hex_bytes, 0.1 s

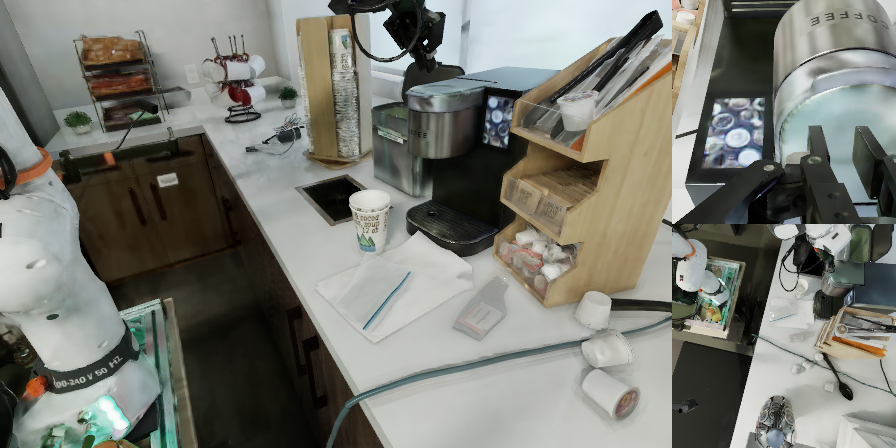R 156 99 733, 38 90 23, -50 -1 87, 21. Camera 480, -4 50 87, 100 9 0

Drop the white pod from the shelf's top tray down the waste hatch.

7DA7578118218108444BE
